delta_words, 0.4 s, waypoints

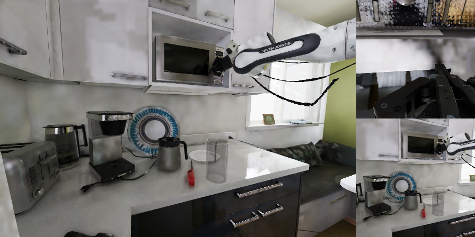R 206 -236 847, -55 18 82, 11 98 -14, 0. Camera 368, 0 9 100, 100 -1 0

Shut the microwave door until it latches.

R right 1 up 9 away 25 tipaway 2 cw 1 tipleft 1 close 1
